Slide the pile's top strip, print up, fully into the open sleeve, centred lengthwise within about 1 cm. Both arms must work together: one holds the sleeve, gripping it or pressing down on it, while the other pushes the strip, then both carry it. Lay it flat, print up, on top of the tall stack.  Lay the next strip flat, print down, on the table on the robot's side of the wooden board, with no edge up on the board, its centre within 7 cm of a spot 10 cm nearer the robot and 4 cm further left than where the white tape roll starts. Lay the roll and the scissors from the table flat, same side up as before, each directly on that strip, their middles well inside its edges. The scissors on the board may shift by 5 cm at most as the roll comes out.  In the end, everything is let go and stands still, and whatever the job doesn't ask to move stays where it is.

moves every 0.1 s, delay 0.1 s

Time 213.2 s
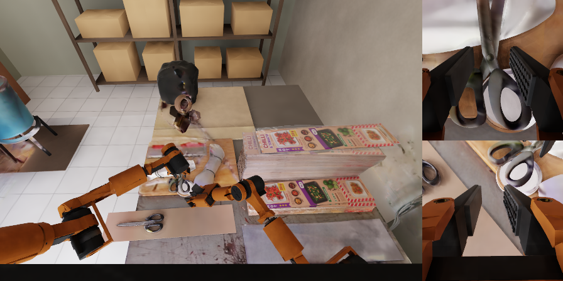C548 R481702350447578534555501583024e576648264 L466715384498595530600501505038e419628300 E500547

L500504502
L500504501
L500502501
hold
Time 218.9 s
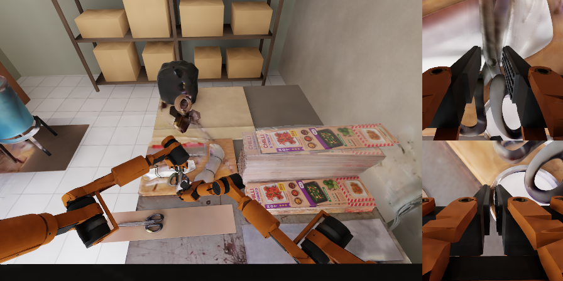C548 R467717362448578534555500584004e565638280 L465713392498595530600501505022e422623304 E500547

R500500499
R498499494
R497498490e506503500
R497499488e508504499
R497500486
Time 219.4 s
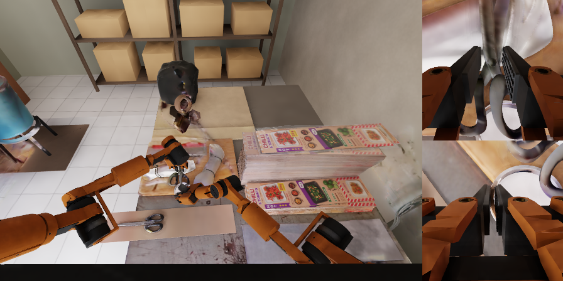C548 R465717357448578534555500584004e566639279 L465713392498595530600501505022e422623304 E500547

R497499487
R497500488 Le496498502
R498500488 Le495498502
R499500487
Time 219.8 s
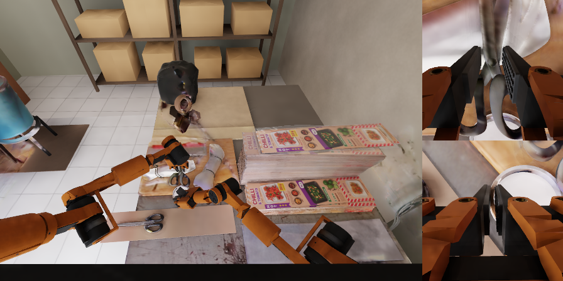C548 R464716353448578534555500584004e568641276 L465713392498595530600500505022e422623305 E500547

R499500486
R499500485e507504496
R500500491e507502501
R502500492
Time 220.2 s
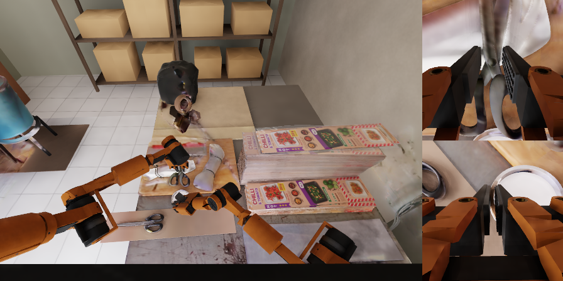C548 R464717347448578534555500584004e570644273 L465713392498595530600500505022e422623305 E500547

R503500489
R504500486
R505500486
R504500488
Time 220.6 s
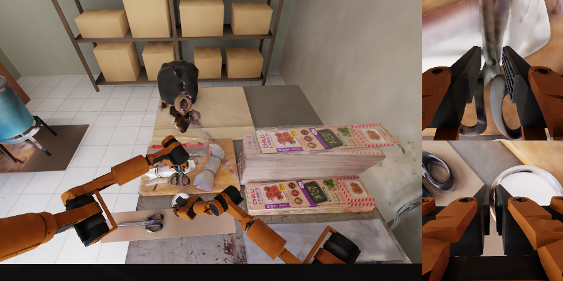C548 R465716342448578534555500584004e573646271 L465713392498595530600500505022e422623305 E500547

R504501488e510504497
R505500487e511504497
R506501487
R505500487
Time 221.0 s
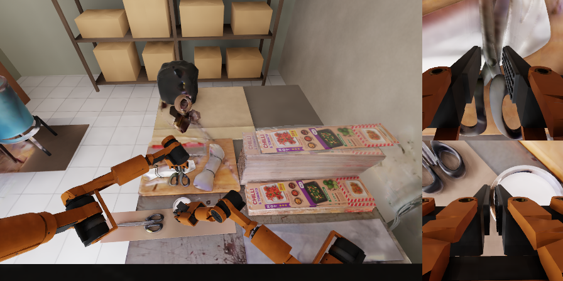C548 R467716337448578534555500584004e576648268 L465713392498595530600500505022e422623305 E500547

R504500488
R504501488 L500501499
R504501489
R504500490 L500501499
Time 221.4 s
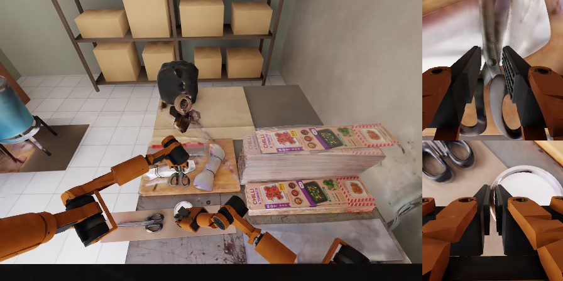C548 R469717332448578534555500584004e579650264 L465713392498595530600500505022e421623305 E500547

R503500491 L500501499
R503500491 L500501499
R503500492e507501500 L500501499
R502500493e506501501 L500501499
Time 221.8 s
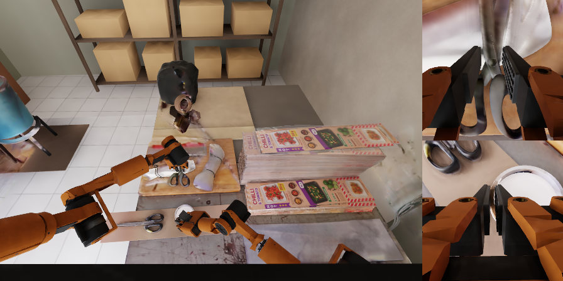C548 R470717328448578534555500584004e581651262 L465714392498595530600500506022e421623305 E500547

R502500496
R502501497 L500501499
R501501496 L500501499
R501502495 L500501498
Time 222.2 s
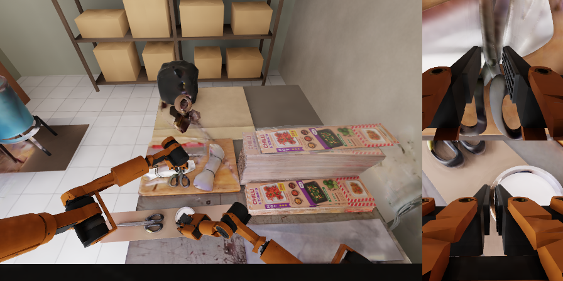C548 R471717327448578534555500584004e582651261 L465714391498595530600500506022e421623304 E500547

R501501495 L500501499
R501501496 L500501499
R501501496 L500501499
R501502496 L500501499
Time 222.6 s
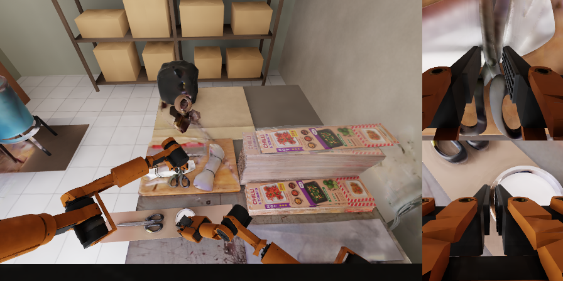C548 R471718325448578534555500584004e583652260 L465715391498595530600500506022e421624304 E500547

R501503496 L500501498
R500503497 L500502498
R500503497 L500502499
R500503497 L500501499
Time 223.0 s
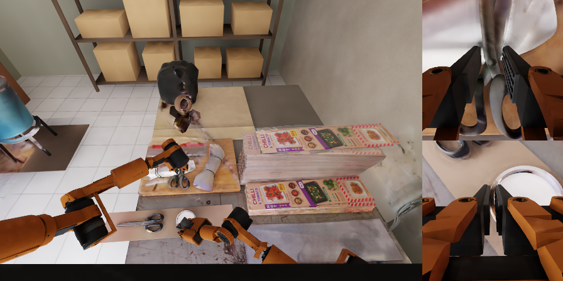C548 R471719324448578534554500584004e583652259 L465716390498595530600500506022e421624304 E500547

R500503497 L500501498
R500502499
hold
hold
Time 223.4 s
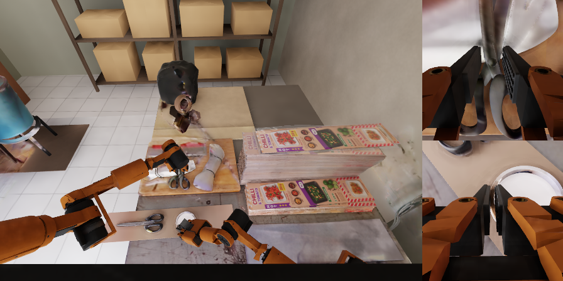C548 R471720323448578534555500584004e583652258 L465716390498595530600500506022e421624303 E500547

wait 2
R500499500500500500517 L500500500500500500523
R500499500500500500517 L500500500500500500523
R500500500500500500515 L499500500500500500521
R500500500500500500505 L499500500500500500506
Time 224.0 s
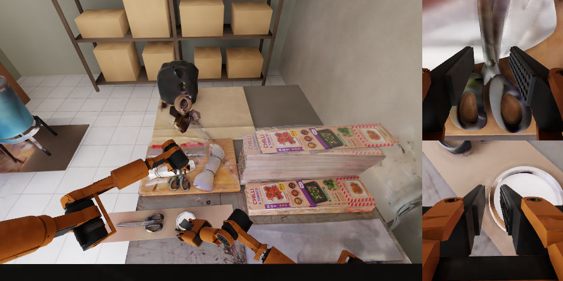C548 R471720323448578534555500584019e583652258 L465716390498595530600500506043e421624303 E500547

L500500500
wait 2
R501498499 L500498500
R501497499 L500496499
R502493498 L500492498
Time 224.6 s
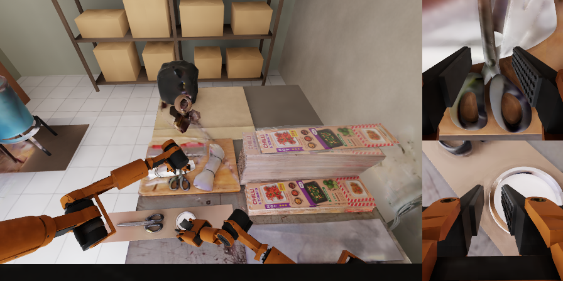C548 R472719323448578534554500584019e584652258 L465715390498595530600500505043e420625303 E500547

R504490497 L500489497
R506490496 L500488496
R508490496 L499488496
R509490495 L500488496
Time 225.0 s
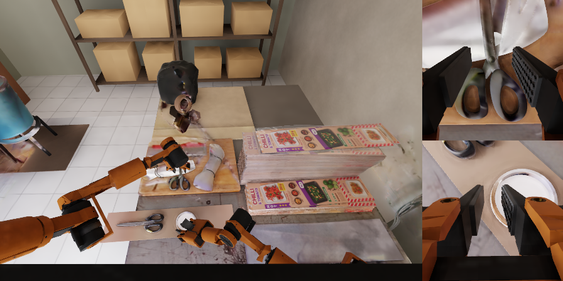C548 R474715321448578534554500584019e586653257 L465710389498595530600500505043e418625303 E500547

R509490495 L500488496
R506493496 L500491497
R506493496 L499491497
R508491494 L499489496
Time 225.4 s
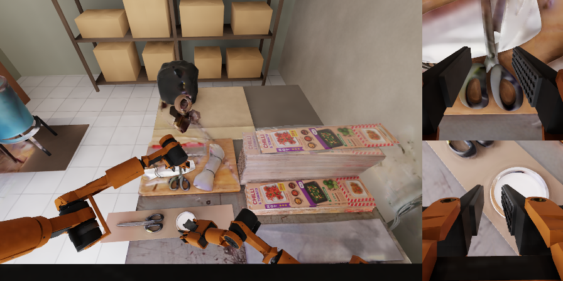C548 R477711319448578534554500584019e589654255 L465706387498595530600500505043e417626303 E500547

R509491494 L500488496e499504496
R509492494 L500488496e500504496
R509491494 L500488496
R510491494 L500487496
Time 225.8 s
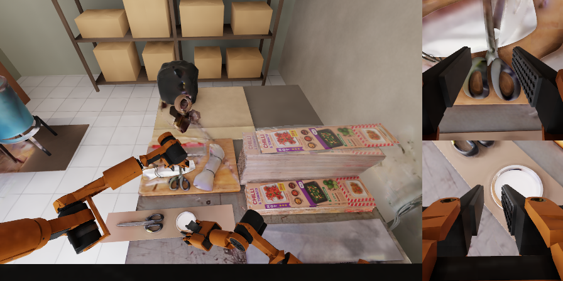C548 R480708317448578534554500584019e592654254 L466701385498595530600500505043e416626302 E500547

R510491494 L500487496
R507494496 L500491497
R503498499 L500497499
hold
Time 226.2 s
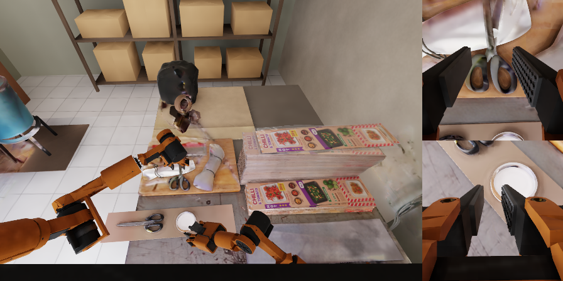C548 R483705315448578534554500584019e594655252 L466697384498595530600500505043e416626302 E500547

hold
hold
hold
hold
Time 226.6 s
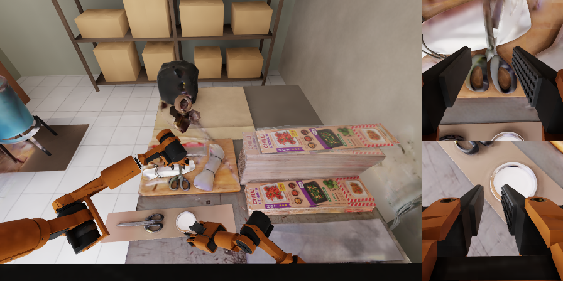C548 R483705315448578534554500584019e594655252 L466697384498595530600500505043e416626302 E500547

hold
hold
hold
hold
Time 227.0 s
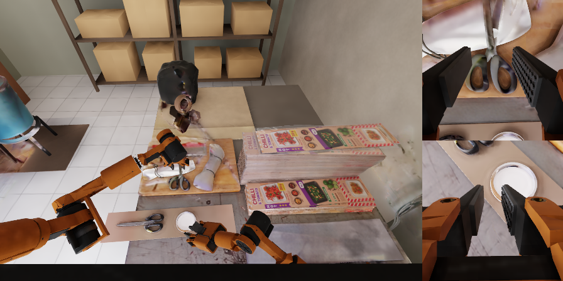C548 R483705315448578534554500584019e594655252 L466697384498595530600500505043e416626302 E500547

hold
hold
hold
hold
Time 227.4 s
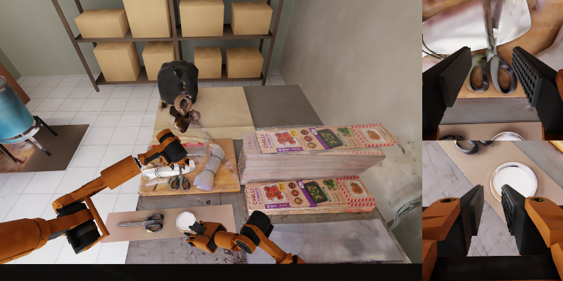C548 R483705315448578534554500584019e594655252 L466697384498595530600500505043e416626302 E500547

done
